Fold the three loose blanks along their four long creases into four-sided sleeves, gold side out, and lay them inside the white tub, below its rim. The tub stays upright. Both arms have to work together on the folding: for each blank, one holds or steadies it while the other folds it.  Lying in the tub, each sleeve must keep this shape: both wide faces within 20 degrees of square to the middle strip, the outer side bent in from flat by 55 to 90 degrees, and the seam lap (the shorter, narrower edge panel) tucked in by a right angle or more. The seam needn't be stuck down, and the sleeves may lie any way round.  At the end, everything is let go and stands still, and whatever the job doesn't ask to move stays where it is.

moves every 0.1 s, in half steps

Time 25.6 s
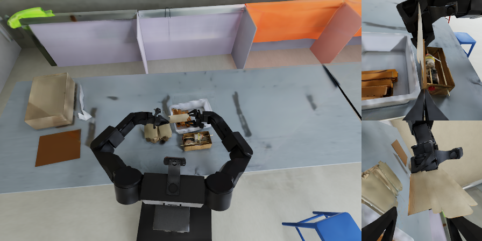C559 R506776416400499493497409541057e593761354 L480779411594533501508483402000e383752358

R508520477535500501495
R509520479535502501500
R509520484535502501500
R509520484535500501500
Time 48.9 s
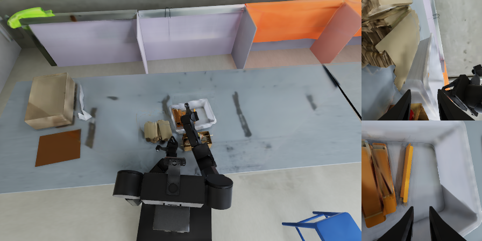C559 R525802438536574557588452505020e548792347 L484804394497523597523405523037e424811306

R490444482524498485507 L502516478500500504512
R489452483521496489505 L498508492
R491464484518498490500 L493502504
R496488484509500495500 L493502504
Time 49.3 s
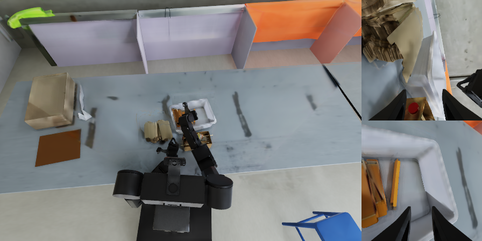C559 R525792437542562566583445499025e549792347 L485805391497523597523406523044e424811304

R492492486507498496505 L493502504
R495490487509498495505e490514482 L493502504
R495488487509498495500e488516482 L493502504
R491498484504500500500 L495502503
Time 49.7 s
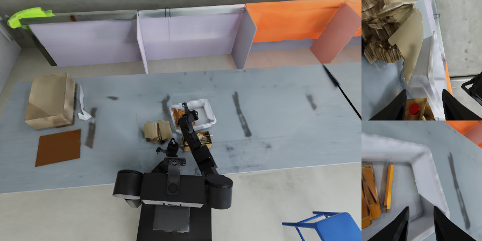C559 R526788436545556570580441495030e549793346 L484805392497523597524406523044e424811304

R484492488505500502500 L497500504
R484490491507498501500
R484490491506498499500
R484492488506498499500
